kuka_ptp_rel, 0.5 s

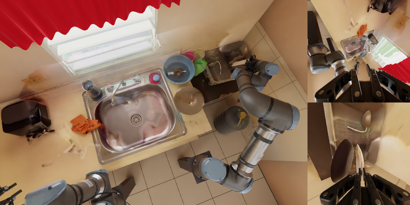R joints -133 -144 -77 -12 102 -125, 582 -970 198, 56 -26 -79, 81 0 58, 9. L joints -1 -94 -83 -151 67 21, 245 571 586, 38 -79 -49, 86 9 51, 35. Camera 173 -26 1395, 28 -10 -95, -34 -94 0

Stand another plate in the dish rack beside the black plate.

R: PTP_REL {A1 -0.48, A2 -0.62, A3 -0.83, A4 2.82, A5 1.05, A6 0.32}
R: GRIP(0.0)
L: GRIP(35.2)
